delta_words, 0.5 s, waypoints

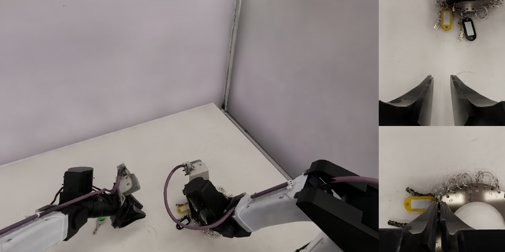R 14 679 413, -31 57 76, 92 0 38, 6. L -137 642 363, 82 45 36, 41 -2 -91, 21. Camera 714, 0 66 75, 100 0 0

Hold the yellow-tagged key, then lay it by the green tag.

R right 0 close 6 L right 4 up 3 cw 1 close 1
